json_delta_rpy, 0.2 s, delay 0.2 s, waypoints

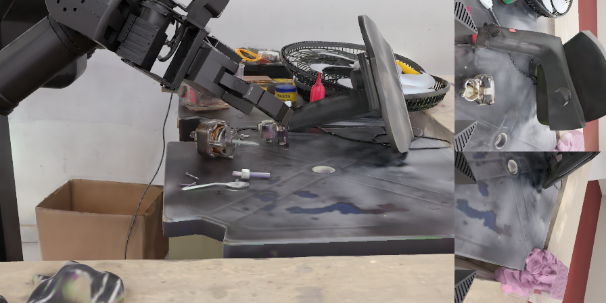R 381 -325 184, 77 29 -57, 40 -92 6, 108. L 380 216 170, 80 -16 -59, -18 -98 1, 108. Camera 232 -1278 428, 7 95 -30, 100 -7 0

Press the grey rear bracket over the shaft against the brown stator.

{"right": {"position": {"x": -9.9, "y": 51.8, "z": -12.6}, "rotation": {"roll": -2.5, "pitch": 1.7, "yaw": 15.2}}, "left": {"position": {"x": 8.3, "y": -8.2, "z": -7.7}, "rotation": {"roll": 0.1, "pitch": 2.9, "yaw": 0.6}, "grip": 0.94}}
